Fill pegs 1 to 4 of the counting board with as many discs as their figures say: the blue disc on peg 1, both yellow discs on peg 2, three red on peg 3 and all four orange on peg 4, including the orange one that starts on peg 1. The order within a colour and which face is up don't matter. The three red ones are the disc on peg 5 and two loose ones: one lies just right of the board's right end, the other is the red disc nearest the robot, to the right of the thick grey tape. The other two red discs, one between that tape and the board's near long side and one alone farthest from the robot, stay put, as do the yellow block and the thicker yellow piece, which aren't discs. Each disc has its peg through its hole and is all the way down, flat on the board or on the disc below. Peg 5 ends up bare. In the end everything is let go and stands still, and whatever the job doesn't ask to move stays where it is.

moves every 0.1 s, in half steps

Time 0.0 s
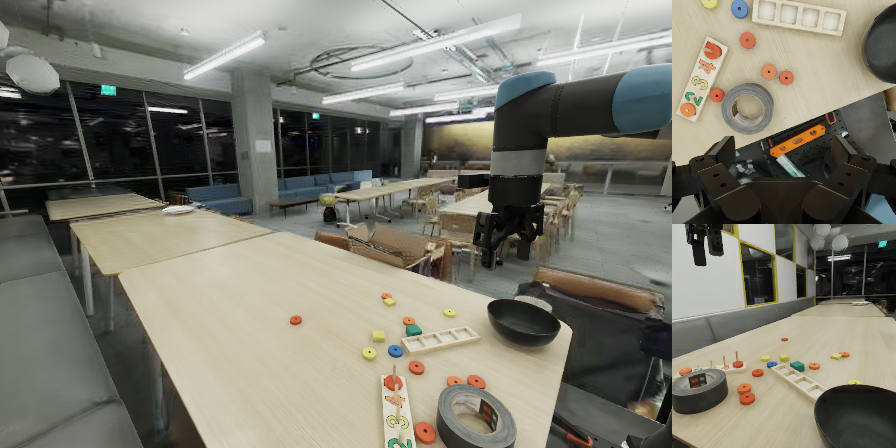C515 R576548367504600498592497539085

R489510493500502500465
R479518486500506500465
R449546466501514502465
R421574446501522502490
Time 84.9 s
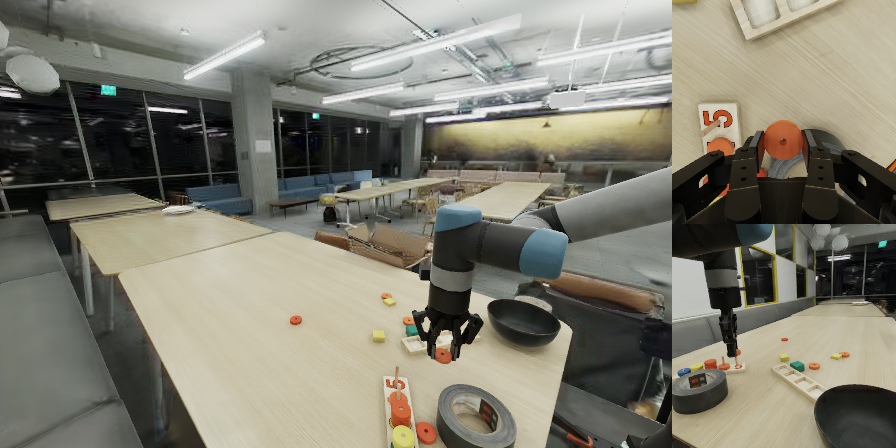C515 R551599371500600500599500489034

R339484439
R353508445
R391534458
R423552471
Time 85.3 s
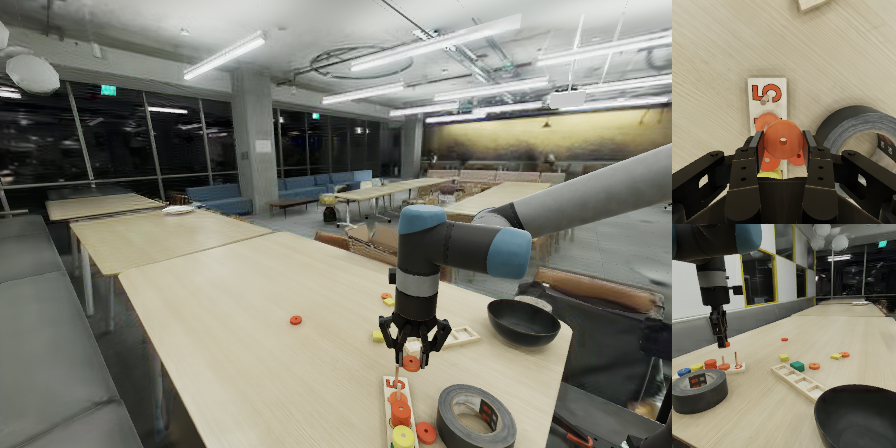C515 R535599365500600500599500489034

R452554482
R473548490
R484534495
R492522496
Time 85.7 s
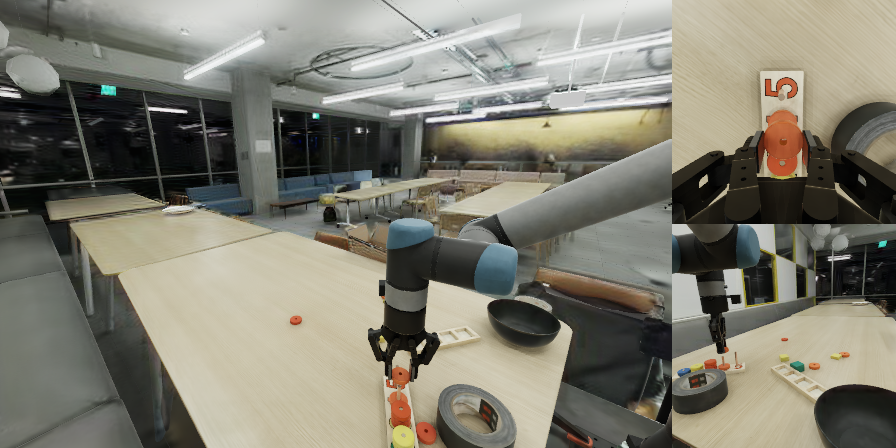C515 R530605363499600500599501489034

R496514495
R499508496
R499506496
R499504496
R499504496
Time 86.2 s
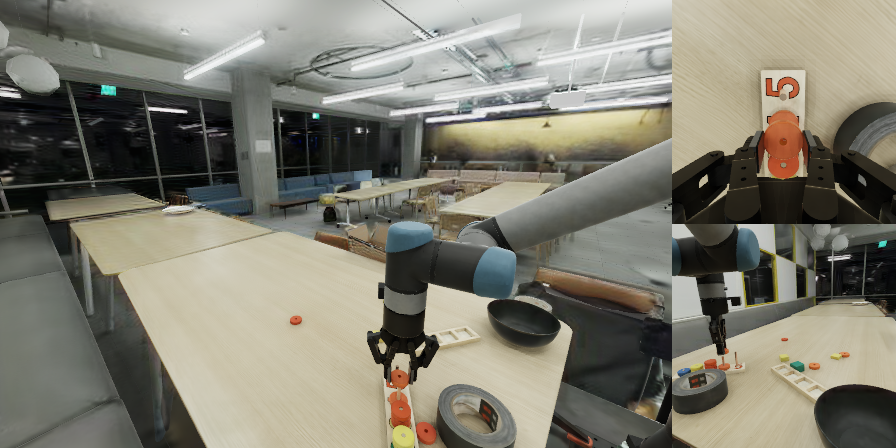C515 R529606363499600500599501489034

R499502498
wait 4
R500502500
R500504500
R500508500499500498490
R500510500
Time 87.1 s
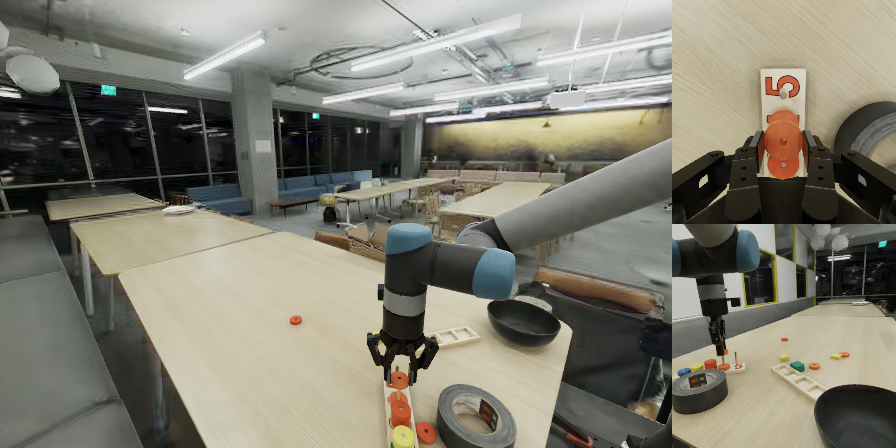C515 R529607363500600500599500489034

R501512497
R502510499
R502508499499500498490
R502508499
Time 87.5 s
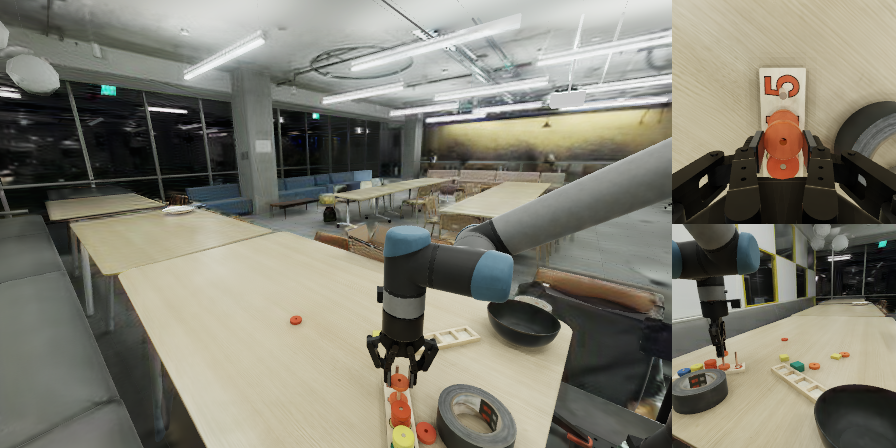C515 R529608363501600499599499489034

R502508499
R502508499
R502508499499500498490
R502508499
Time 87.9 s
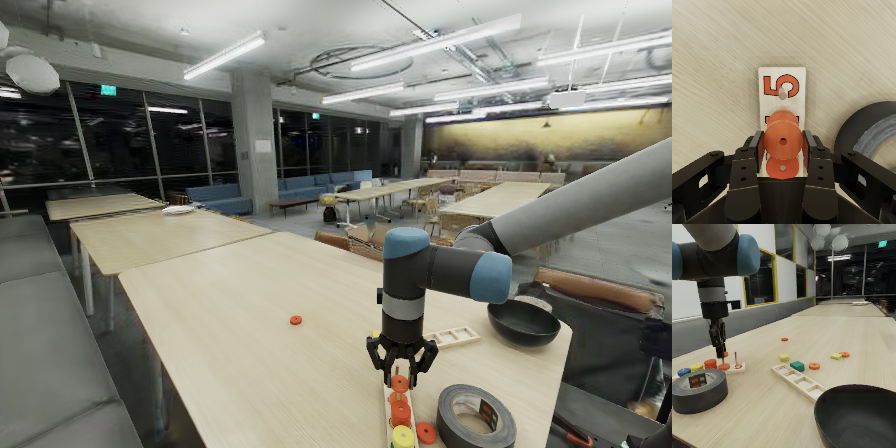C515 R529609362501600499599499489034

R502506499
R502504499
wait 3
R500506500
R499512503
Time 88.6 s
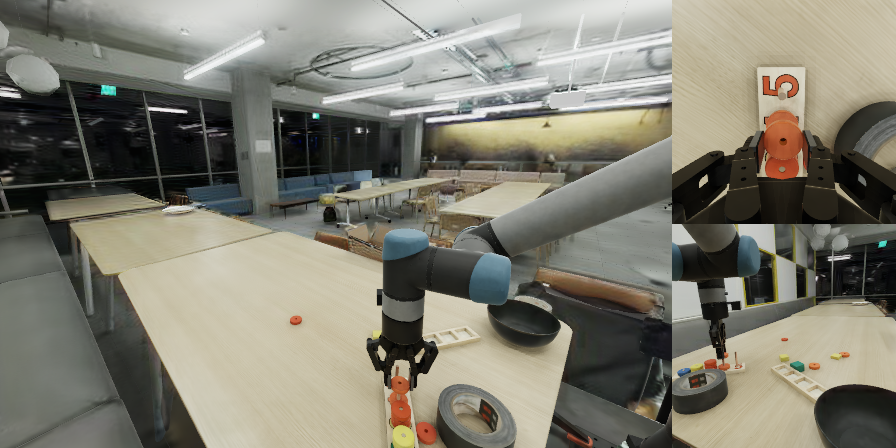C515 R530609362502600499599498489034

R499518503
R498524501
R498526501
R498528501
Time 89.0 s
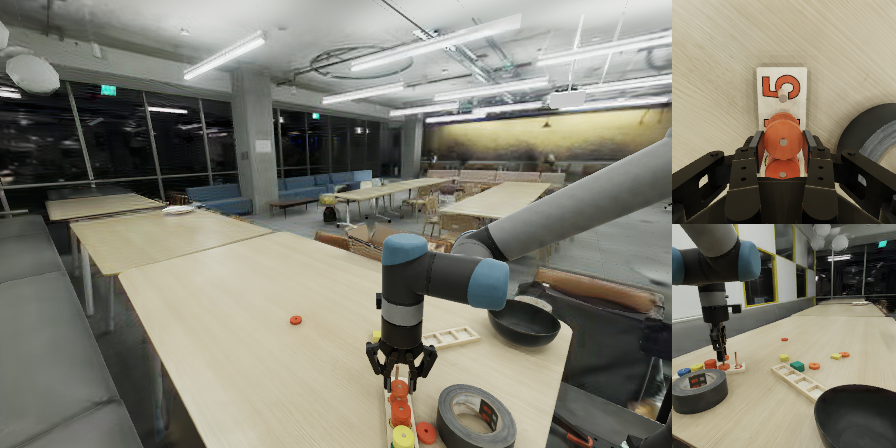C515 R529612363502600499599498489034

R498526501
R500524500
R500518500
R500514500
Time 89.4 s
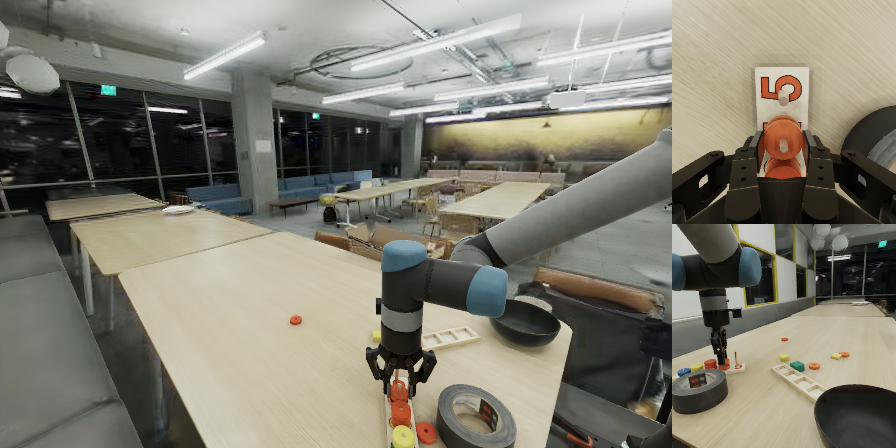C515 R529615363502600499599498489034

R500510500500500500516
R500506500500500500516
R500504500500500500516
R498502501500500500516
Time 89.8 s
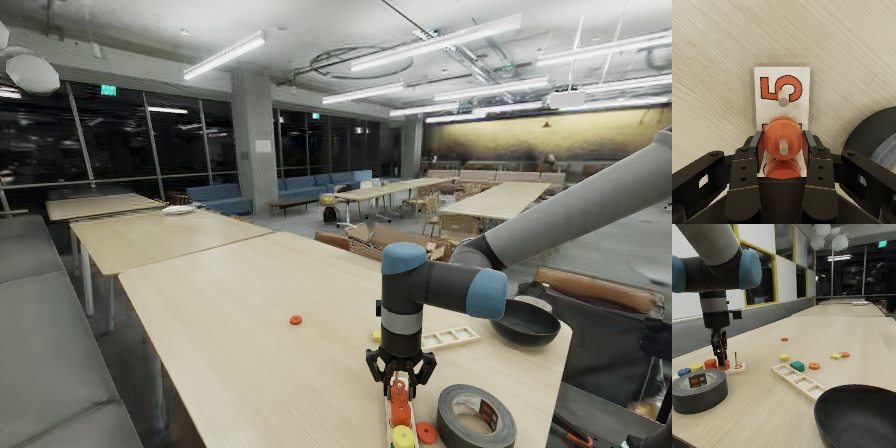C515 R529616362502600499599498489040

R498500501500500500516
hold
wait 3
R499484503
R499470503
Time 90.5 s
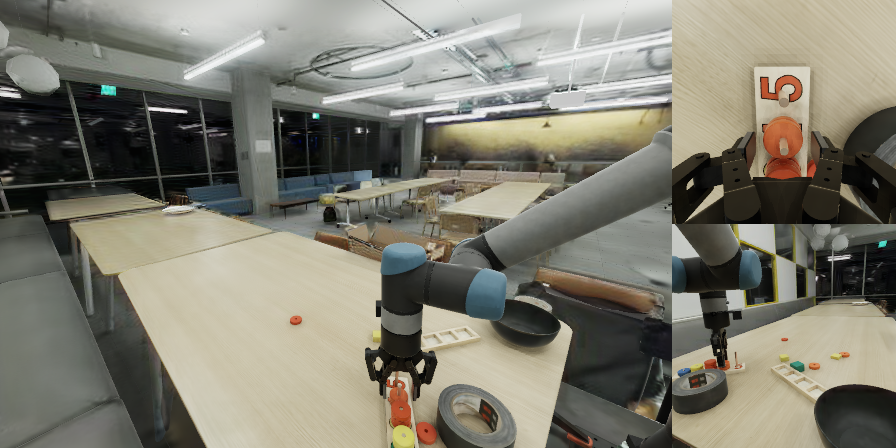C515 R529616362502600499599498489050

R503434509
R506400519
R517392551
R527394582
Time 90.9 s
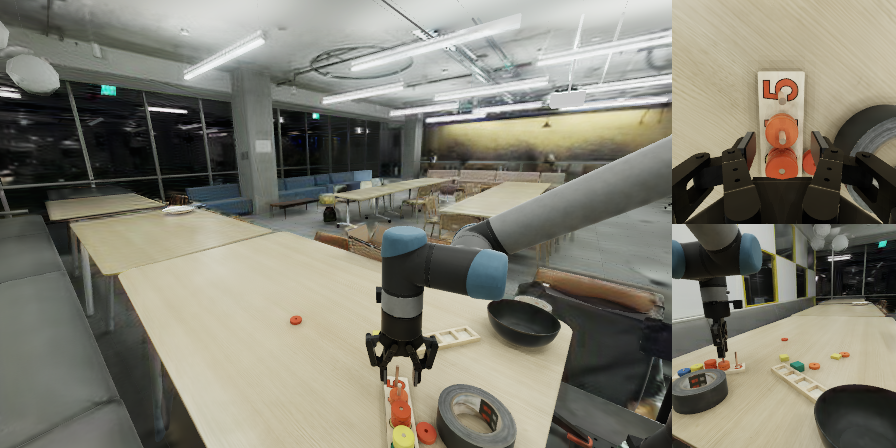C515 R530608364502600499599497489050

R542420627
R554446663
R565466689501502502500
R571480708
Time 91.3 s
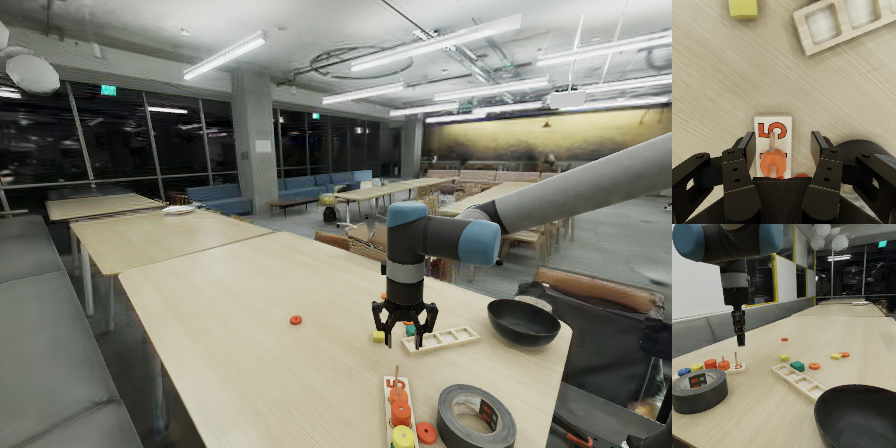C515 R536599382502600499599498489050

R576488717503502503500
R577492721
R577498719
R576502717
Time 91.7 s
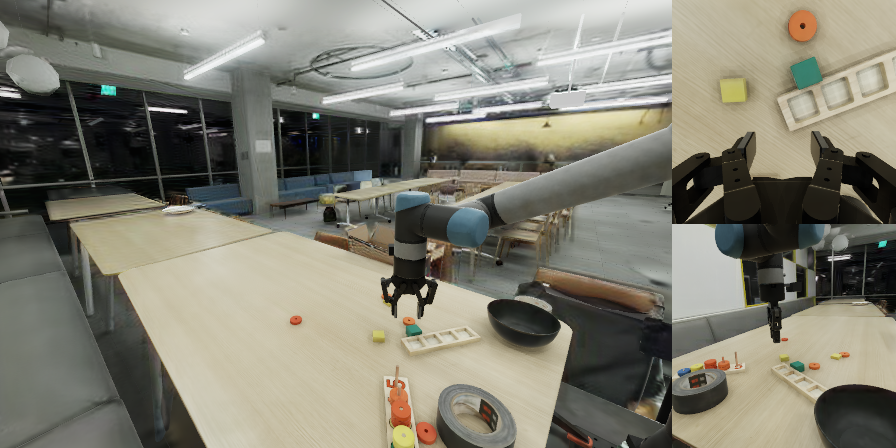C515 R544598408501600500599499489050

R568520692
R560538668501500502500
R545558624
R531574589
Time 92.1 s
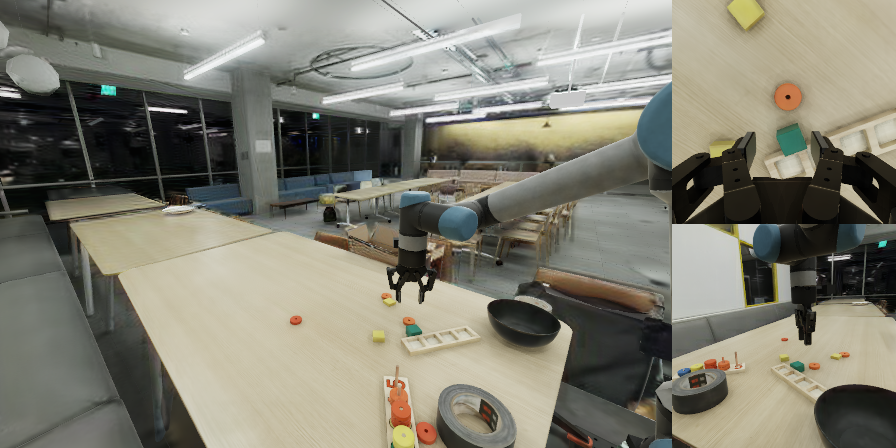C515 R551602428501600500599499489050

R520568554
R512560530
R507542515
R504526507
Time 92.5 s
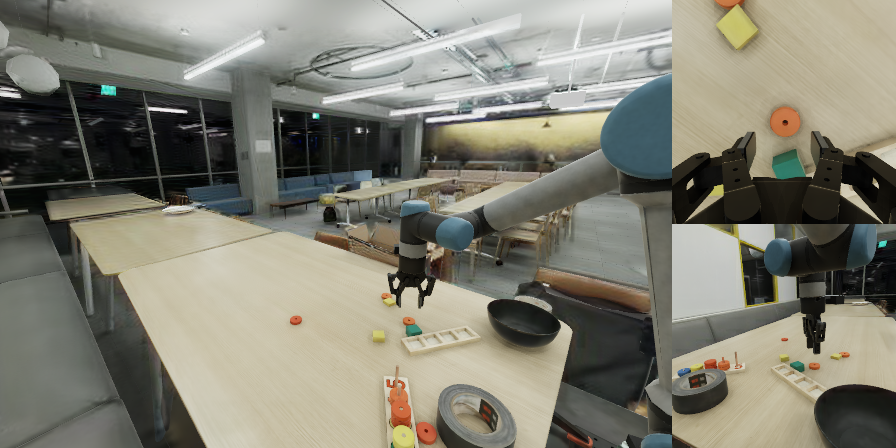C515 R552609433500600500599500489050

R503516503
R504510501
R504506501
R504504501
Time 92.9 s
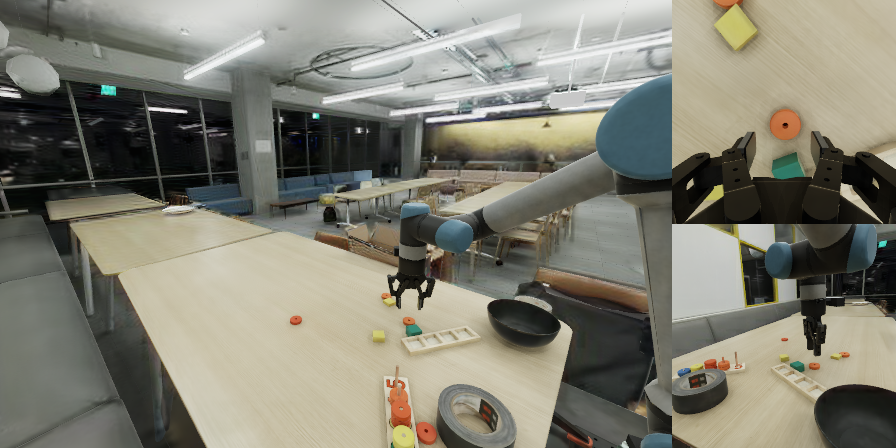C515 R553611433500600500599500489050

R504504499
hold
hold
hold
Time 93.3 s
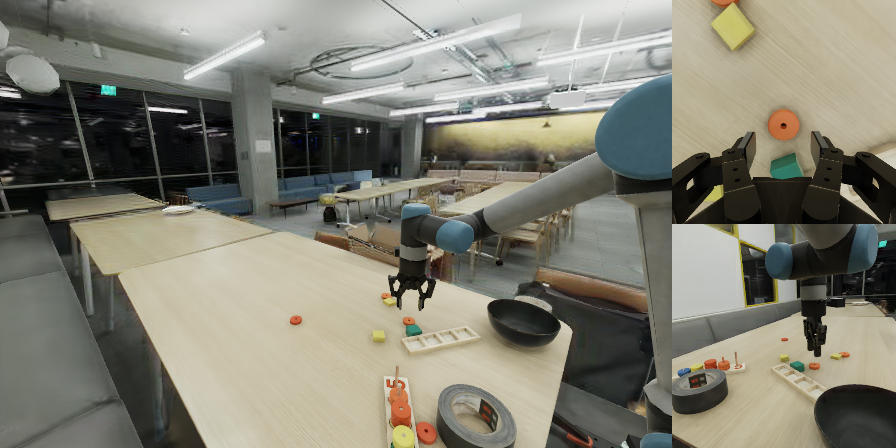C515 R553611433500600500599500488050

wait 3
R499504503
R499508503
R499526503
R501540502
R501554502
R501562502
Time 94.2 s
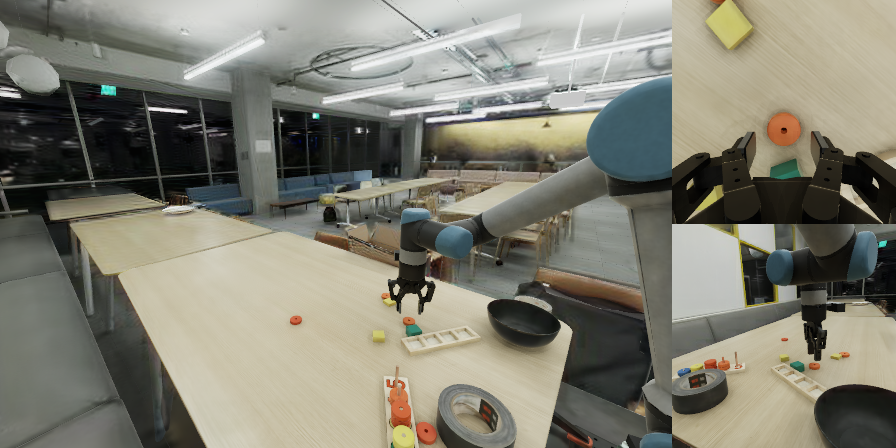C515 R553614434500600500599500488050

R501554502
R500546500
R500530500
R500518500
